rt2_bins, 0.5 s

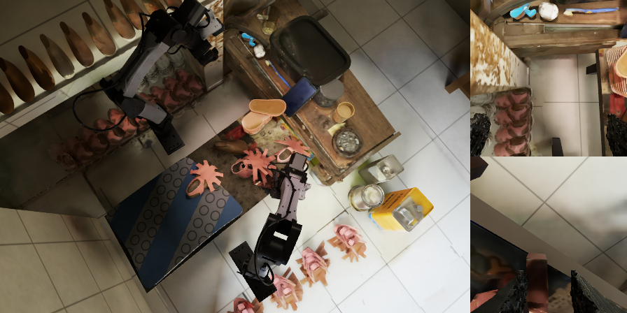R 245 -125 27, -13 8 -99, -70 -71 3, 36. L 270 379 318, 47 1 -88, 3 -100 0, 94. Camera 16 -180 1311, 13 19 -97, 84 -54 0

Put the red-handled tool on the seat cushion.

0 128 129 124 128 128 128 160 128 128 128 128 128 128 0
